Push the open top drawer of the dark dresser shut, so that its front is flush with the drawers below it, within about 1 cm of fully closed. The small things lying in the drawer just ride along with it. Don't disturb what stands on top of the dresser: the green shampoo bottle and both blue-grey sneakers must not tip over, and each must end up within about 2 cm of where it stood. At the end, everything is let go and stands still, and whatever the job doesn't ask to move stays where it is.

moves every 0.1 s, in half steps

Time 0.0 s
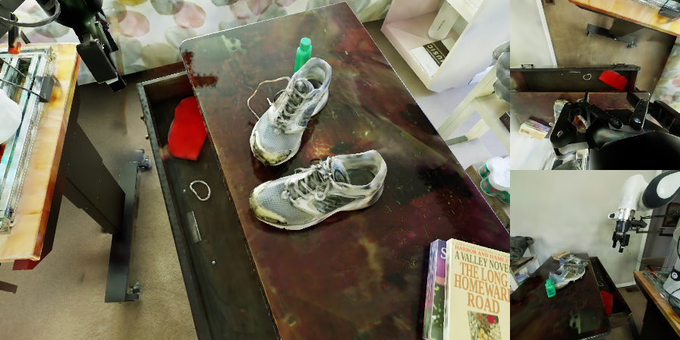C562 R441613355513599498469507595089e321505364

R498516482502500500460
R497532463506500499460
R496550443508500499460
R494562428510498497460
R495564431510498497460
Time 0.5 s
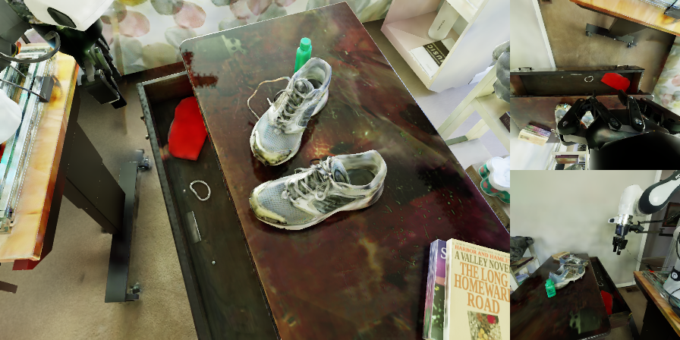C562 R440619348513599501470503595051e324505362

R495566431512498498460
R497568435512498498460
R497570433512498498464
R501554452510498497474
R502556454510498497484
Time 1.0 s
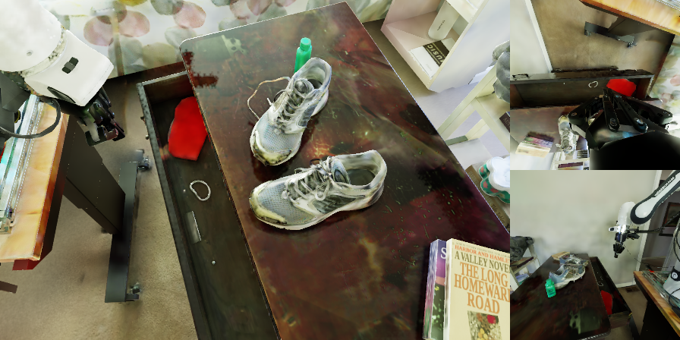C562 R438631336514599508470497595004e333503359

R504558452510498497493
R506566444510498497500
R506552452508498497500
R509556449506498499500
R511560447506498497500
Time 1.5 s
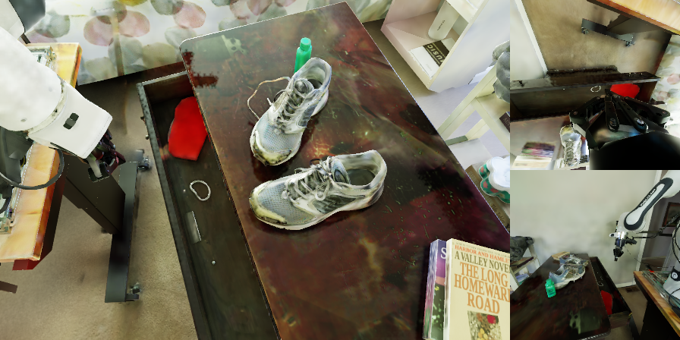C562 R436641328515598515470490595000e345502356

R510570439508498497500
R509556447
R510562441502498500500
R512568441502496500500
R511578437506496499500
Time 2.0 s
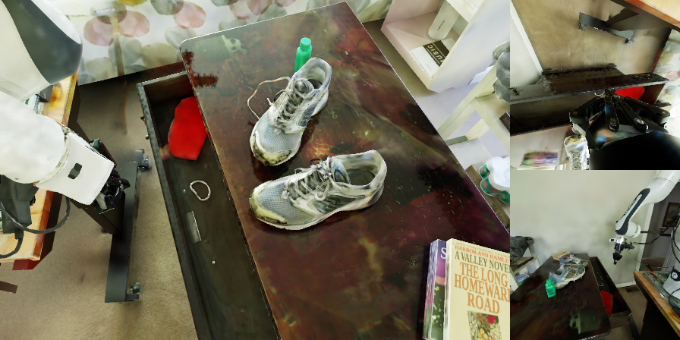C562 R436653321518596522471484594000e363504357

R507564446
R509570447504496503500
R513574449506496501500
R515584450510496499500
R512568457508496499500
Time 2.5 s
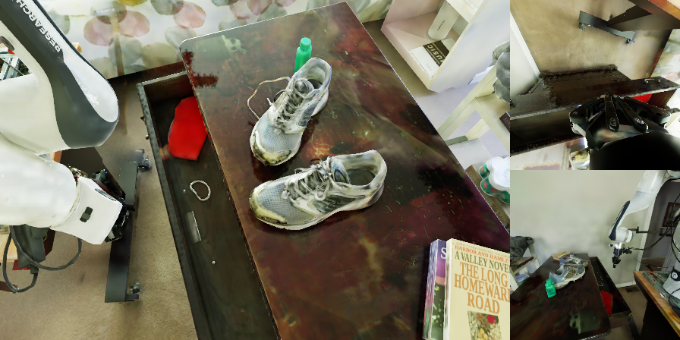C562 R435665313517595526470480593000e384512359

R516574460508498499500
R523580465508498497500
R529590468510498497500
R524572473508498497500
R533576478508498497500
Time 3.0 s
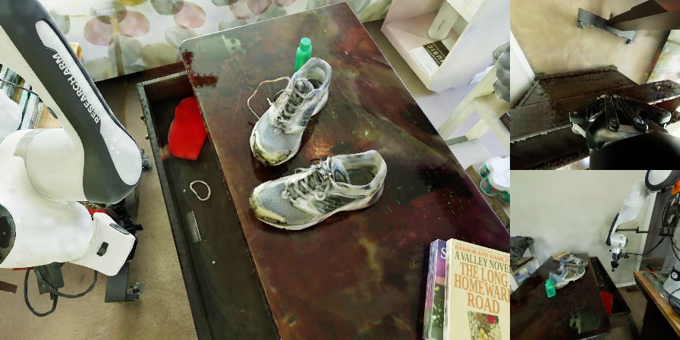C562 R437679308516594531470475592000e399523354

R546578486511498495500
R548568490511498495500
R561556498511498495500
R572546506511500495500
R577528510509502491500
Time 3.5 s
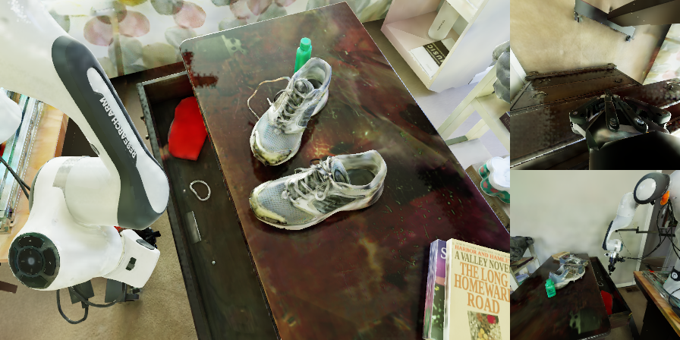C562 R445689309516592536468470590000e408533350

R577516514508504487500
R578508517508508483500
R580504519509508481500
R588500520509510479500
R603498526509508475500
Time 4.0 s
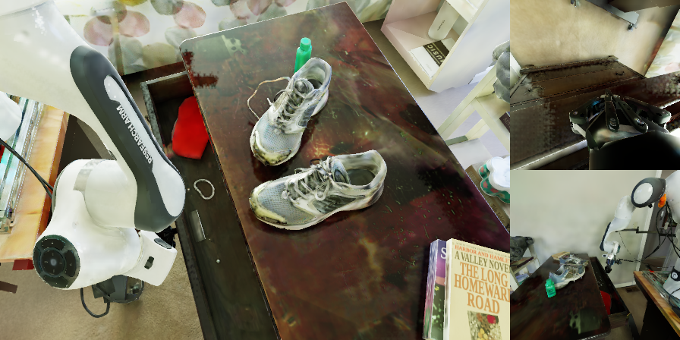C562 R454691312523589538470469590000e410537349

R615496530510508473500
R621496533510506471500
R621496533510506471500
R619496532510506473500
R615496532510506473500
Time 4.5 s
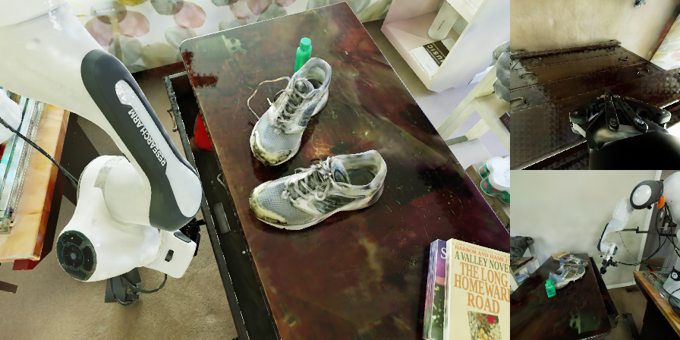C562 R468692317535584541470469590000e411539348

R607496529509506475500
R594496525507504477500
R582496519507504481500
R573496516506502483500
R565496515506502485500
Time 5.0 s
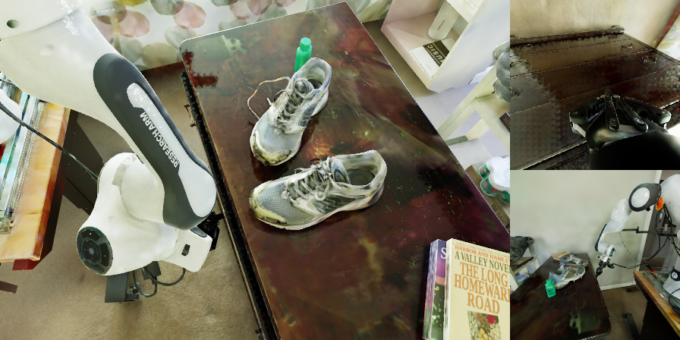C562 R478692320542580542470469590000e413542347

R561496512506502487500
R553496511504502486500
R553496511504502488500
R553494511503502490500
R553494511503500490500
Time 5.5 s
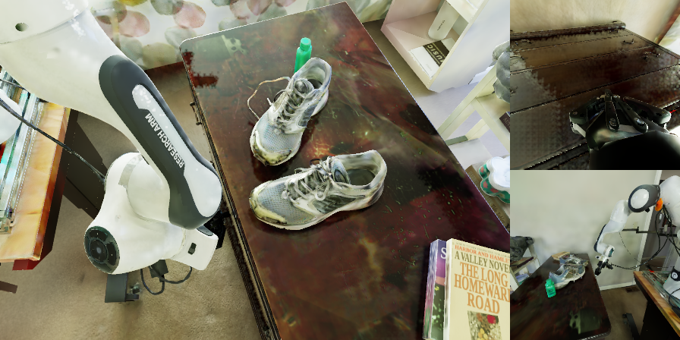C562 R482692322544579542469469590000e413543347

R553494511503502490500
R547494508503502492500
R543494508503502492500
R539494507503502492500
R538494505503502492500
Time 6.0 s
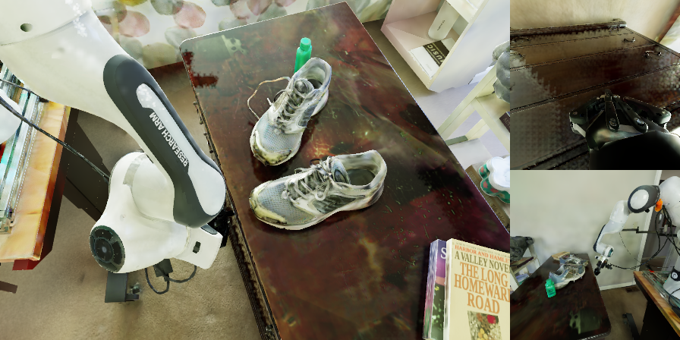C562 R484692322545579543469469590000e414543347

R536494505503502494500
R536494505503502494500
R534494505503502494500
R526494502503504494500
R516494498
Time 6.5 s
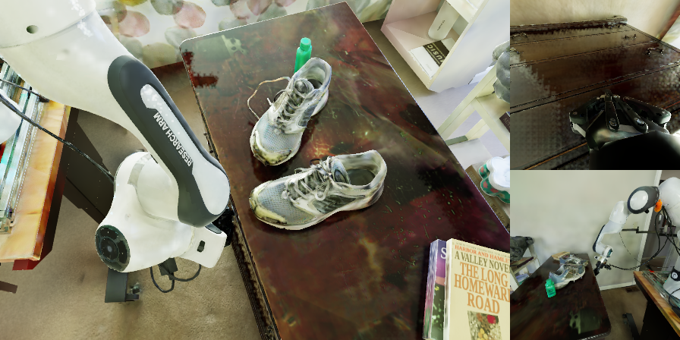C562 R486692323546578543469469590000e414544347

R516492500
R516492500
R516492502
R516492502
R516492502
R516492502
R516492502
R516492500
R516492502
R493490493501500496540
R468488486501500496540
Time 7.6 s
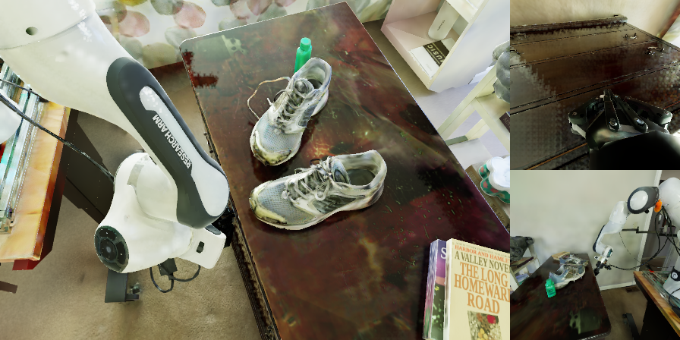C562 R486692322547577543469469590009e414544346

R443476476501500496540
R421466471500498498540
R405460473500498500540
R411462484500498502540
R405436489500496502540
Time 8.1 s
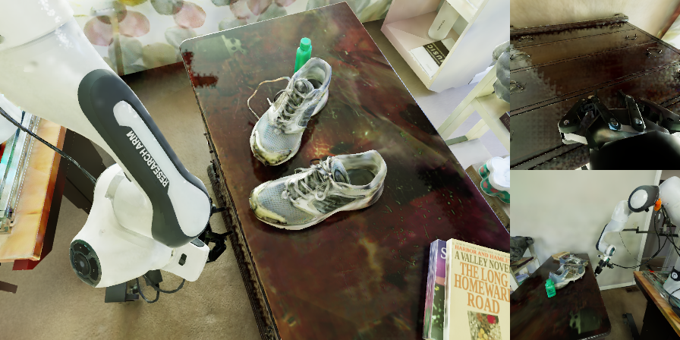C562 R481689317550576542471469590054e411541343

R398410492499494504539
R407420498499494504530
R423436506499496504521
R436462513501496504511
R441482518501494506500
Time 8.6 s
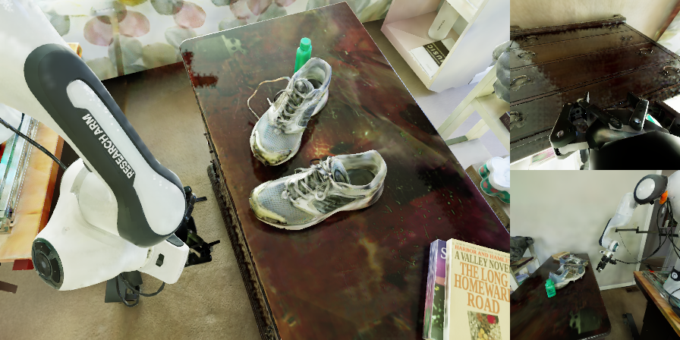C562 R475679314551575542470470591089e405533344

R445494517501494508500
R448496513499494508500
R456494510499496506500
R469492506
R481494504
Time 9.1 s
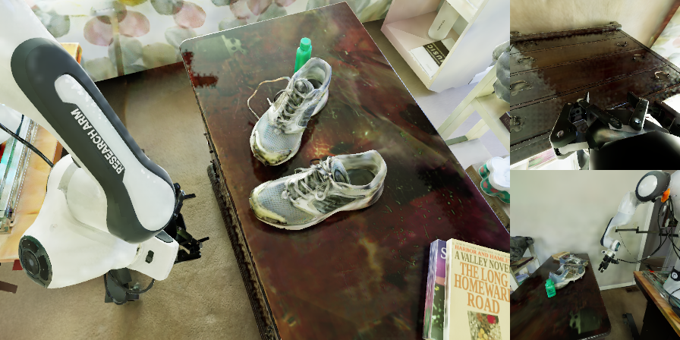C562 R469678316548577543469469590089e403530344

R492498503
R500502502
R502504500
R505506497
R503506494
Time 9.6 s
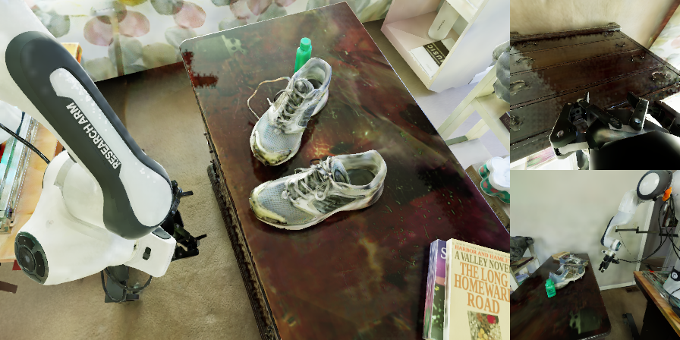C562 R468678317547577543469469590089e403529345

R503506494
R503506494
R503506494
R503506494
R503506494
R503506496
R503506496
R505504497
R505504497
R502502498
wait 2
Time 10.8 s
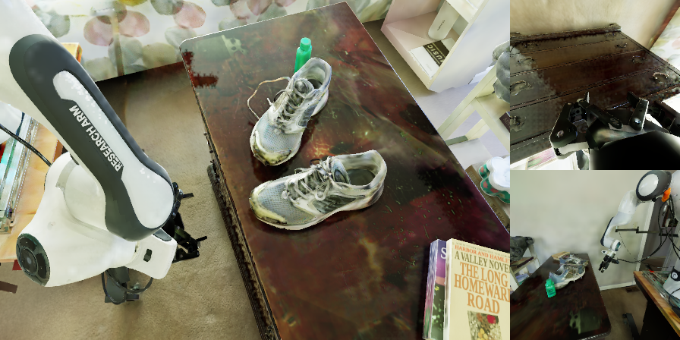C562 R469678316547577543469469590089e403530345

hold
hold
hold
hold
hold
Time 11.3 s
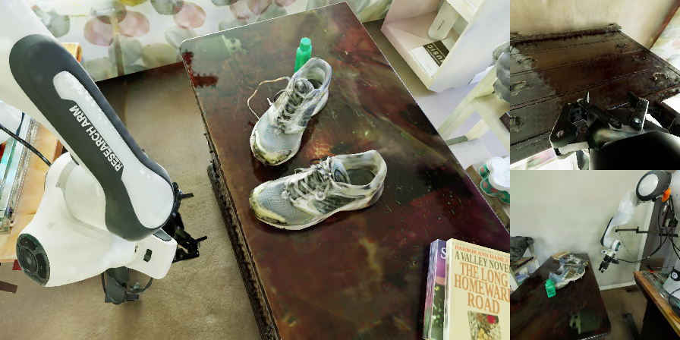C562 R469678316547577543469469590089e403530345

done
